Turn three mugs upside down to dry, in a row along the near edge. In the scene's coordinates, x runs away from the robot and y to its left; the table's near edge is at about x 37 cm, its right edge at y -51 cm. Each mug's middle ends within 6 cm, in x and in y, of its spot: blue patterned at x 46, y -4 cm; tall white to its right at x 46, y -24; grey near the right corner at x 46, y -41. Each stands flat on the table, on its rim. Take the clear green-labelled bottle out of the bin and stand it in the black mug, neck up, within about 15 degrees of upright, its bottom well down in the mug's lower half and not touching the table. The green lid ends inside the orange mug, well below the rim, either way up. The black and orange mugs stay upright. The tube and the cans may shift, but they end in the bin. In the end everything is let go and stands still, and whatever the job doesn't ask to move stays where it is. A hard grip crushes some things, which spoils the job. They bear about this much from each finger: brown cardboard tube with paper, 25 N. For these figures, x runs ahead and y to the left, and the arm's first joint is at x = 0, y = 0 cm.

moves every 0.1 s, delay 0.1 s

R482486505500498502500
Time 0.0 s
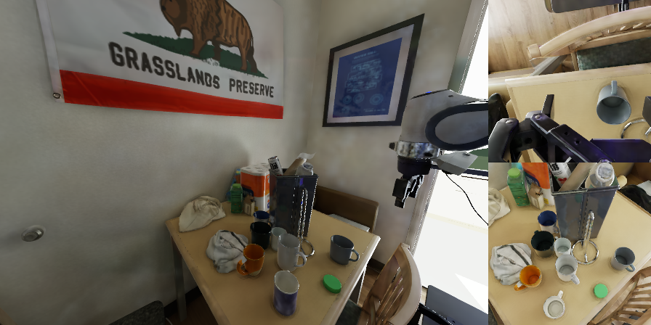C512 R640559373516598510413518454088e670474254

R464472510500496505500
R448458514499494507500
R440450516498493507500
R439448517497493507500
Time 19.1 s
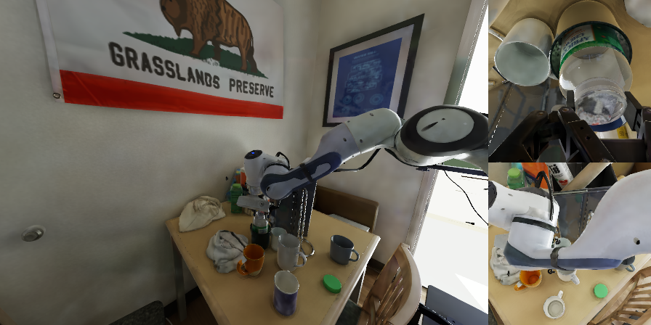C512 R523604424515593532409501541051e611503344

R502504498
R502501498
R502500499
R502500498
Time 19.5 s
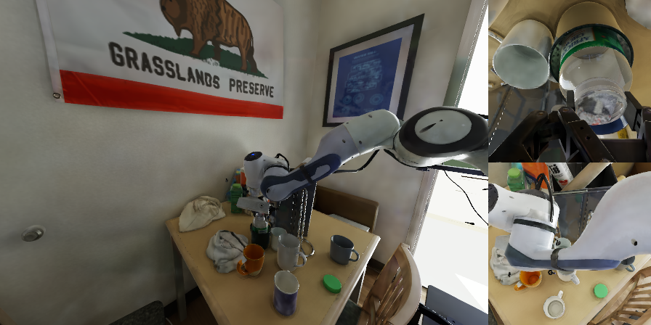C512 R523605424515593532409501541051e610504344

R502500498
R503500498
R503500499
R502499499
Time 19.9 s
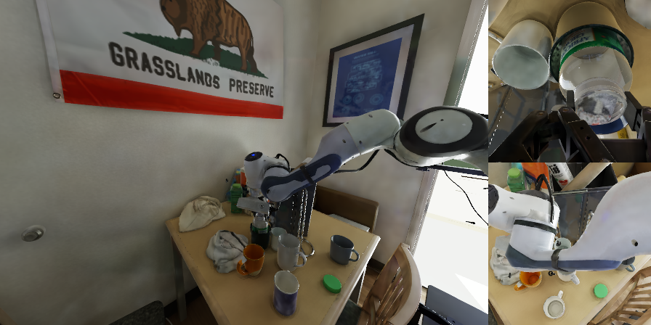C512 R523605423515593533409500541051e611503344

R502499499
R502499499
R502499499
R502499499
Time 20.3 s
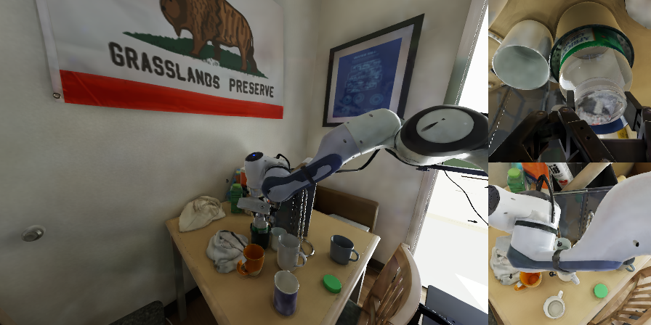C512 R523605423515593533409500540051e611503344

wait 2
R501499500499500499517
R501499500499500499517
R501499500499500500517
R501499500499500500511
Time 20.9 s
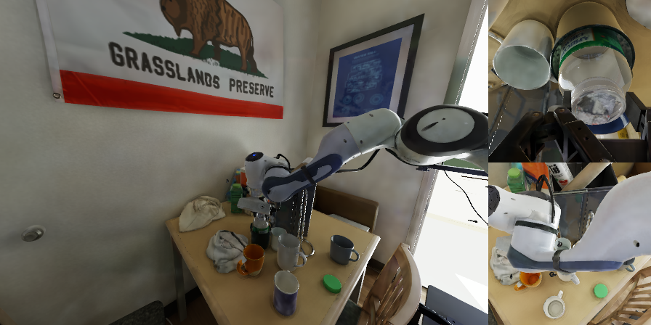C512 R524605423515593533409500540061e611503344

hold
hold
hold
hold
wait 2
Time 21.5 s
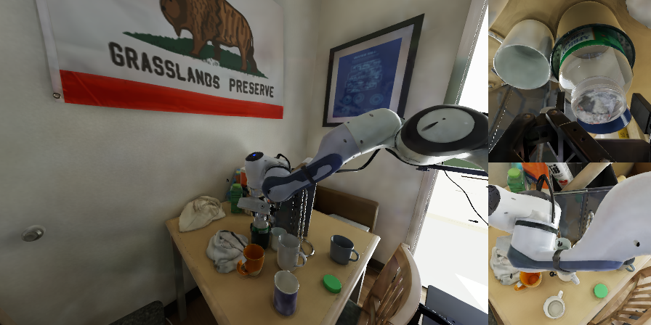C512 R524605423515593533409500541068e611503344

hold
hold
R499492498
R499483498
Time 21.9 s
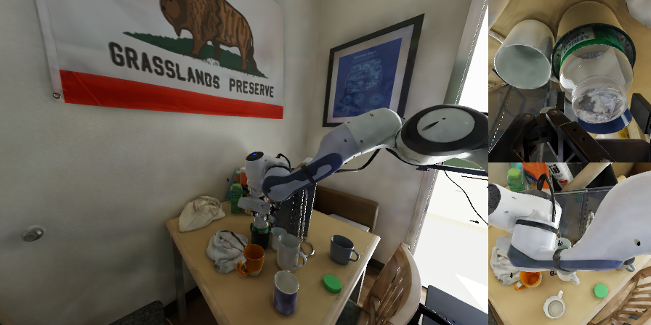C512 R524605423515593532409500541068e611502343

R502472494500499500500
R505463490500498500500
R513463484499495500500
R522467478498493500500
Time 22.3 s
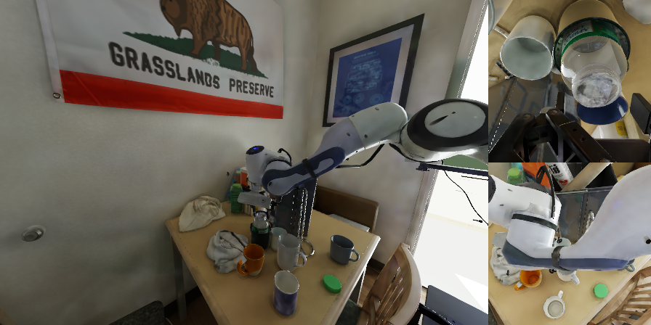C512 R524596422514594532408500539068e614497341

R532477472498491500500
R539484468498489501500
R533491473498490502500
R534497472498490502500
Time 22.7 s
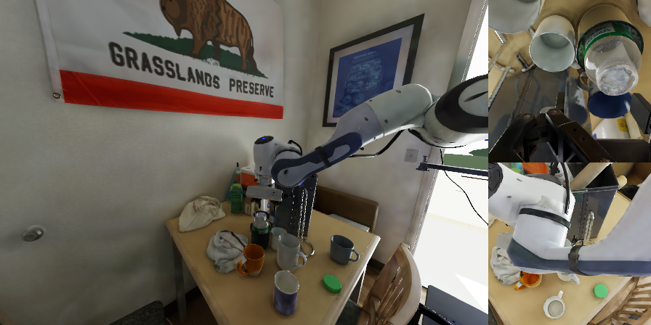C512 R533589415512595530405502531068e621488336

R535500470498489503500
R536503468498487503500
R527501475500490503500
R529501476500490503500
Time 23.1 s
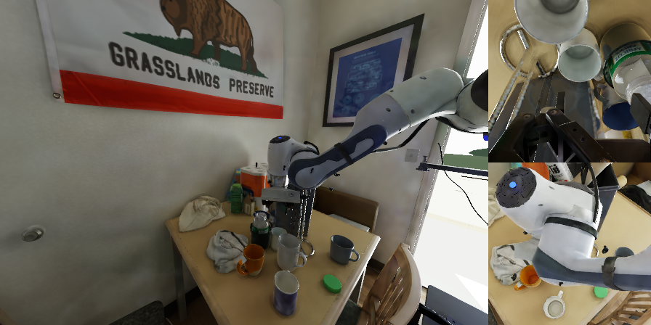C512 R543590407509596527402503521068e628480329

R530501474499489503500
R534502472498488504500
R528500478500490504500
R531500479500489503500
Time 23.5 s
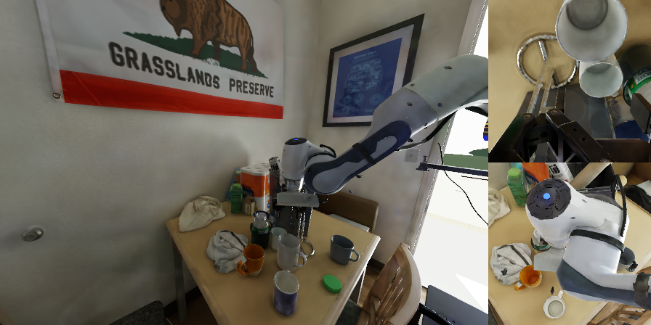C512 R553592400506597524401503512068e633474322

R532501479500488503500
R535502477499487503500
R527500484501490503500
R530500486501489503500
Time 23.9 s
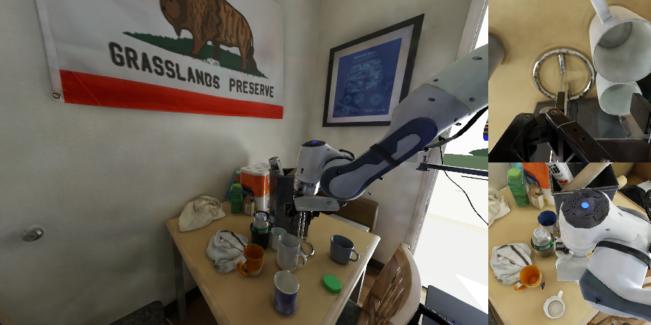C512 R562595394503598521400503503068e637471314

R531501486501488503500
R535503486500487503500
R527501491502490502500
R529502494502489502500
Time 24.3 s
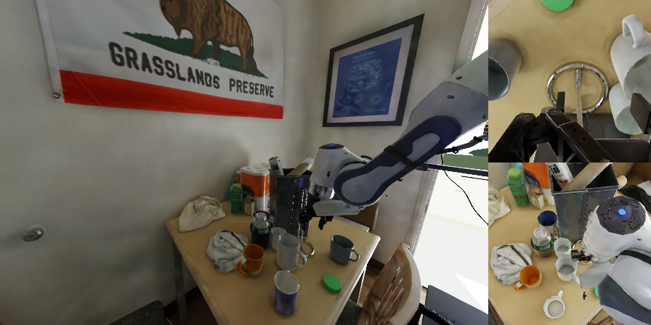C512 R573597389500599517400502492068e639468306

R531503495502488502500
R536505496501487502500
R529502499502490502500
R530503502502490502500
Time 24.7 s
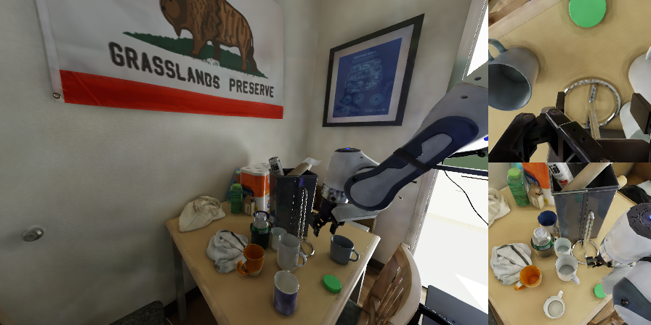C512 R585601385499599513402501481068e640466300

R531505504502489502500
R536508505502487502500
R529506506502489501500
R530507506502489501500
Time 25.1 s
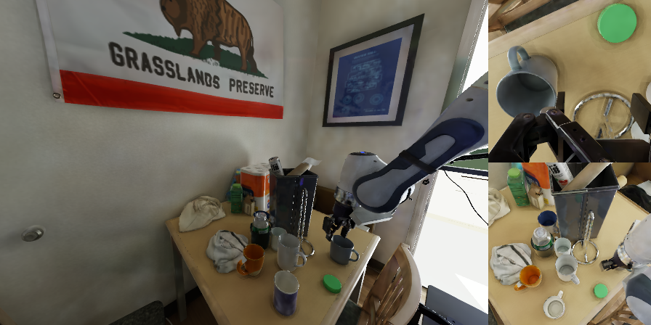C512 R595604384497599511404500473068e641466298

R530507506502488501500
R534508507502487501500
R528506507502489501500
R525506510502491500500
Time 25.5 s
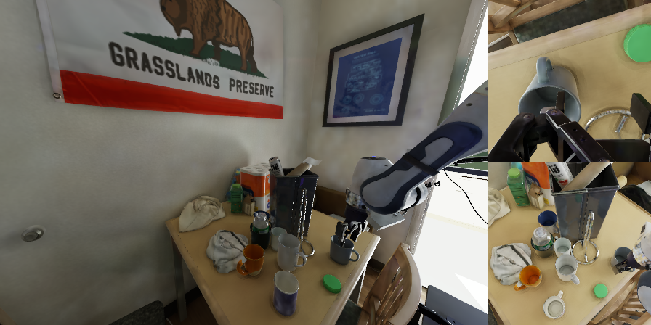C512 R606608383496600508407499463068e642466298

R520505512503492500500
R517504514503492500500
R514505514503493501500
R511505514502494501500
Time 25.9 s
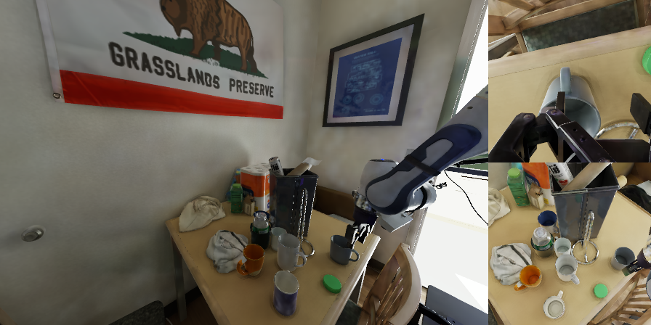C512 R614610383496600507410500456068e644466299

R508505514502495501500
R506505514502495501500
R504505514502496501500
R504505514502496501500
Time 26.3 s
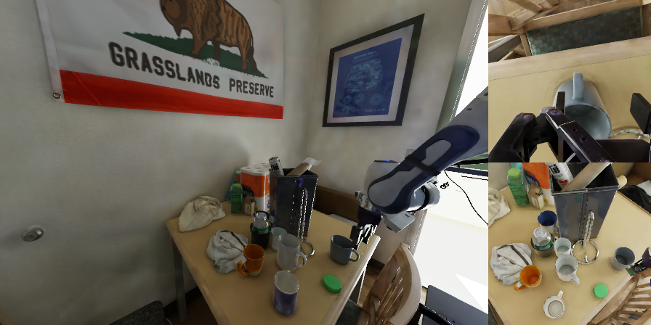C512 R618611384496600506412499452068e645466300

R504505514503496501500
R502505514503497501500
R500504514503498501500
R498503513503498501500
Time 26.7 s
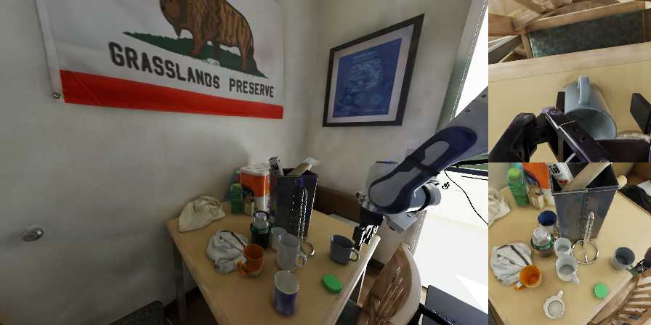C512 R620612384496600505413499450068e645466301

R497502513503498501500
R496501514503498501500
R496501514503499501500
R497501512
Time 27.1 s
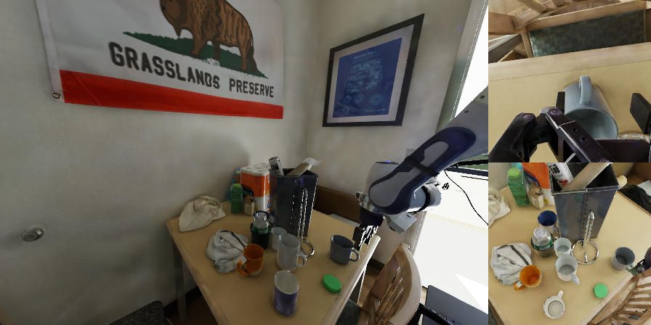C512 R620612385496600506414499450068e645466302

R497501510
R499501507
R499500504
hold
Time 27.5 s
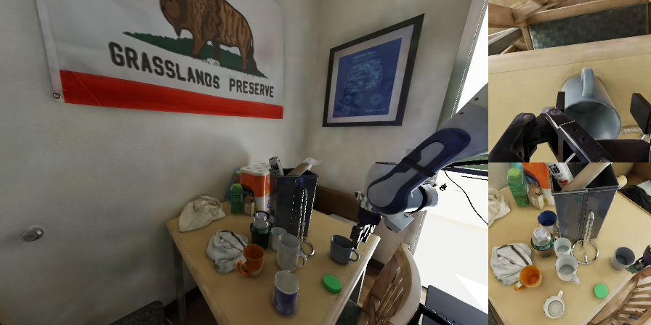C512 R619613387495600507414499449068e645466304

hold
hold
R501499498
R501499498
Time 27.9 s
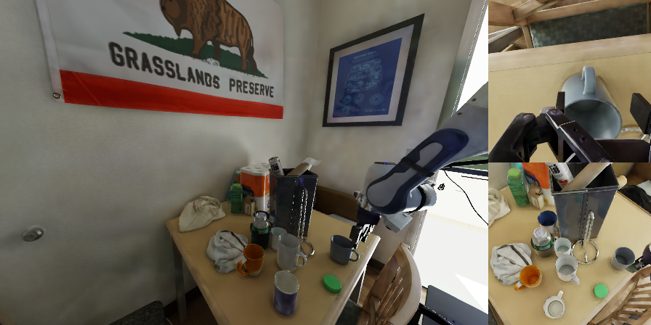C512 R619613388495600507414499449068e645467305

R501499498
R501499498
R501499498
R501499498
R501499498
R500513500500500500487
R500524501500500500487
R500529502500501500490
R498533503
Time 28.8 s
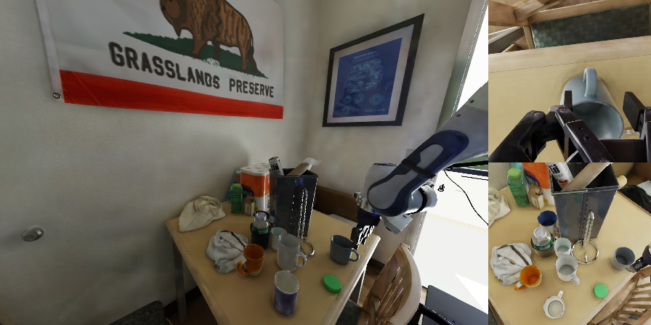C512 R620616387496600508414501448054e646467308

R497532504
R496528505
R495523505
R494519506
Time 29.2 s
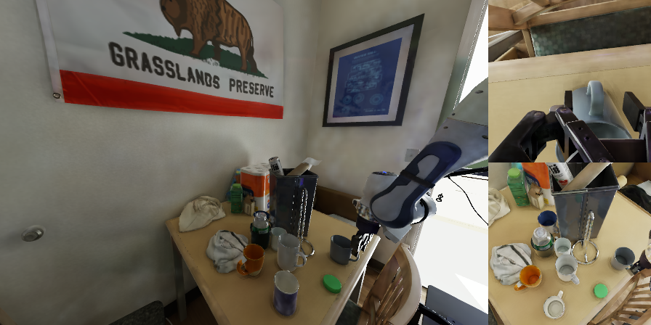C512 R621623387496600507414501449054e646469315

R493516506
R492515506
R492514505
R492514505
